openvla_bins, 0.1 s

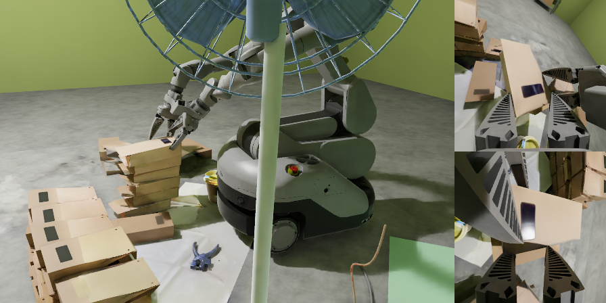R -319 -53 1864, -35 92 15, -82 -23 -52, 82. L -248 -57 1784, -61 59 53, -13 -74 66, 101. Camera 936, 0 -94 -34

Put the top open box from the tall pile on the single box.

128 129 123 128 128 128 174 127 129 123 128 128 128 213
